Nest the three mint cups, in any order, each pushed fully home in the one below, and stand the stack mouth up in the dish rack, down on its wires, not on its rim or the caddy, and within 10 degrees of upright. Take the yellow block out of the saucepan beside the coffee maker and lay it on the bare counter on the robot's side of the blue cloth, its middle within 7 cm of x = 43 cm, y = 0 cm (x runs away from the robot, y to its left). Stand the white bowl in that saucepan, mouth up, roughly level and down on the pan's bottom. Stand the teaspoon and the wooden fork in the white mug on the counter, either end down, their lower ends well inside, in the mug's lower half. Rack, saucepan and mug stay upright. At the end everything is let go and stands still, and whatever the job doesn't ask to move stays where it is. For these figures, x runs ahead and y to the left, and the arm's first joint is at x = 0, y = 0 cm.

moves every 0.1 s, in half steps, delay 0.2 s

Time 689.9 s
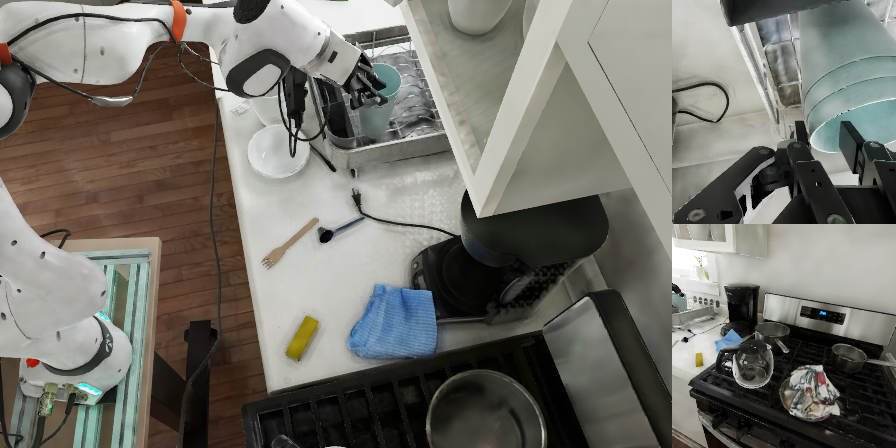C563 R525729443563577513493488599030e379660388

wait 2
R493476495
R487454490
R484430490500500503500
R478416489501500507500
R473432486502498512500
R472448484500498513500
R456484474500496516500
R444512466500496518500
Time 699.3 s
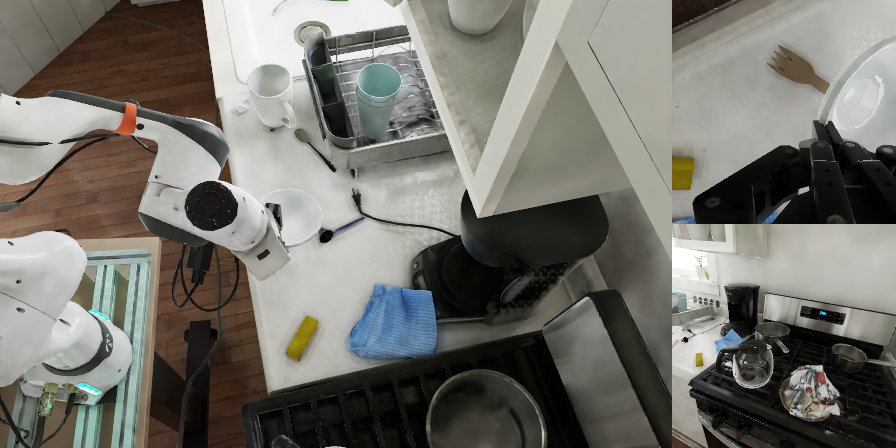C563 R475756372518595526519471594004e355646358

R507446432497512500497
R510442424497514500497
R510446443499510498497
R517442445500512500497
R524440444500512500497
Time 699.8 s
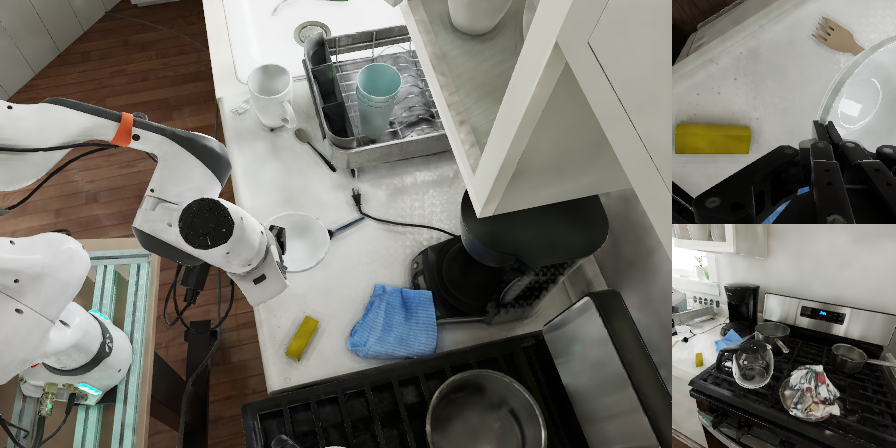C563 R477751357520596520528475593004e354647360

R531436433500514500497
R526444450502510499497
R532446451501510502497
R536446450501510502497
R546444442503512503497
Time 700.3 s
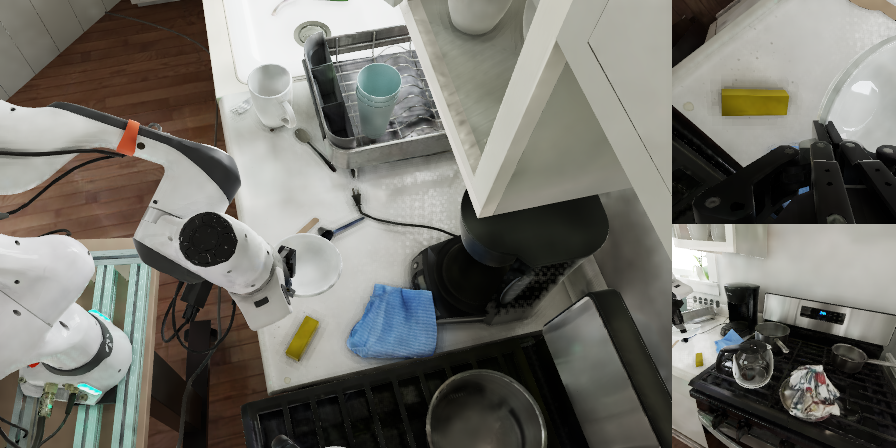C563 R481745346521596515536478591004e356647362

R541450456504510502497
R546452455504510502497
R553452454503512503497
R559448446503514503497e559476462
R551456461504510505497e549480465
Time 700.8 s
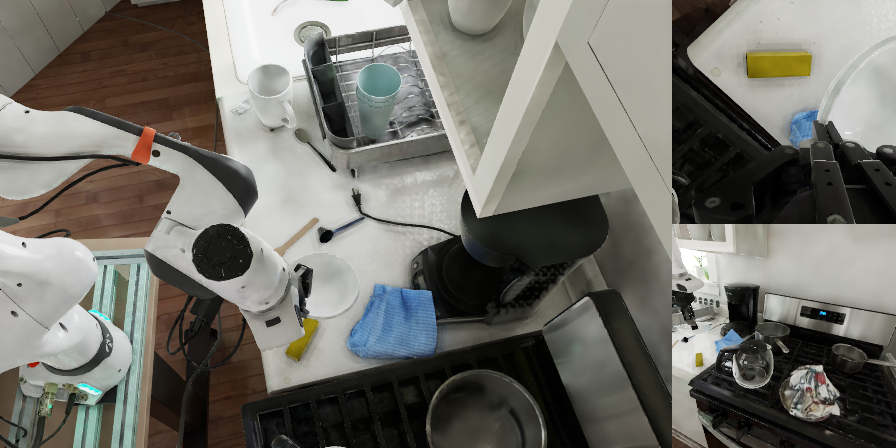C563 R489739334522597510545481587004e364645361

R556456462504510505497
R561456458504510505497
R569454451503512503497
R559460465503508503497
R562460465504510505497
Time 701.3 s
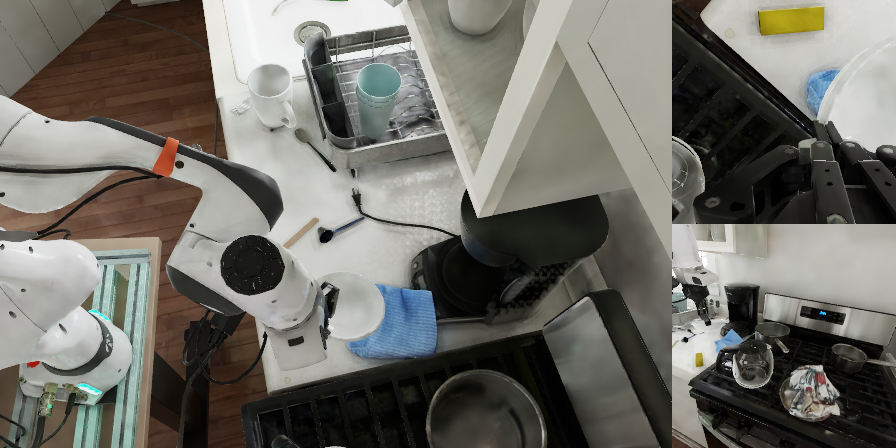C563 R499734323521598506553484583004e374642355

R565460462504510505497
R571456454501512504497
R559462465503510503497
R562462462504510505497
R565460460502512506497
